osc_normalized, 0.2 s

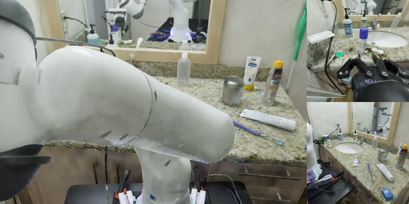R 291 407 42, 89 -24 -38, -26 -96 -1, 50. Camera -402 46 577, 85 -3 -53, -3 -100 0

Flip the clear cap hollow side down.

[0.027, -0.012, -0.045, -0.010, -0.006, 0.013, -0.12]
